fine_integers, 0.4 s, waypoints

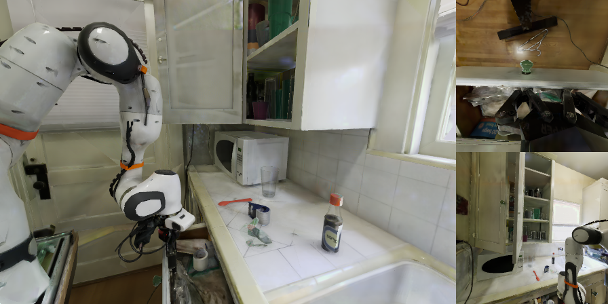R 374 10 -133, 1 1 -100, 29 96 1, 60. Camera 209 -572 390, 56 80 -20, 82 -57 0
37363,988,-13306,4551,31034,150,5972

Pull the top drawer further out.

32171,2260,-10868,4531,31220,93,6045
